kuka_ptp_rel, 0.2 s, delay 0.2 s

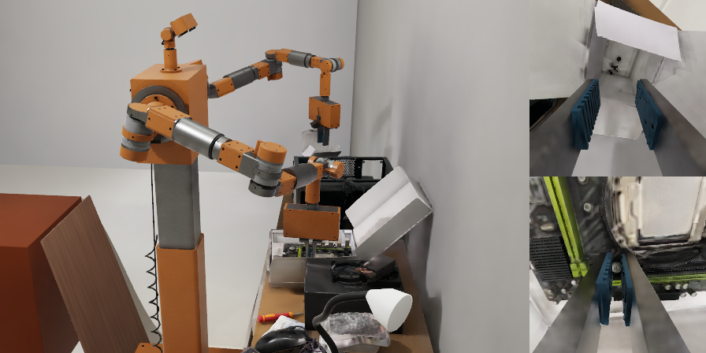R joints -15 64 0 -87 77 83 -24, 449 -239 51, 0 1 -100, 100 -7 0, 7. L joints -16 41 14 -89 80 -88 -71, 474 421 213, 0 1 -100, -53 85 1, 30. Camera 473 -1775 862, -10 93 -34, 99 10 0

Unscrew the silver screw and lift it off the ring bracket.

R: PTP_REL {A1 0.75, A2 0.24, A3 -1.07, A4 0.43, A5 0.82, A6 -0.65, A7 -23.05}
R: GRIP(0.0)
L: GRIP(30.2)
